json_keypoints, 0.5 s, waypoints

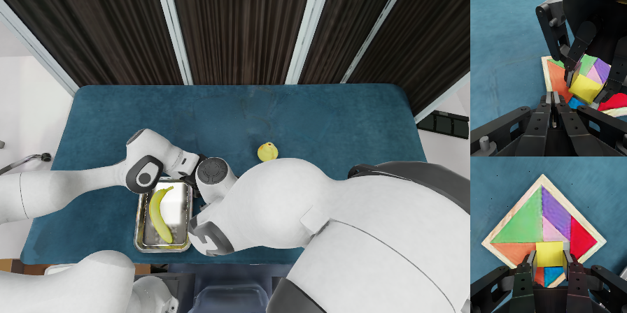R 295 45 30, -1 0 -100, -53 85 0, 32. L 348 55 29, -27 -70 -67, -93 36 0, 1. Camera 104 -12 877, 40 1 -92, 3 -100 0
{"right": {"points": [296.3, 45.4, 150.4, 308.7, 23.1, 30.3, 281.2, 67.1, 30.5]}, "left": {"points": [380.2, 138.6, 109.1, 337.9, 58.9, 29.2, 357.8, 51.3, 29.2]}}

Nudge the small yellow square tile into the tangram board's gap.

{"right": {"points": [299.5, 44.2, 152.4, 304.7, 33.4, 32.3, 291.7, 54.3, 32.4]}, "left": {"points": [381.6, 138.5, 105.2, 339.8, 58.7, 25.3, 358.4, 51.5, 25.2]}}
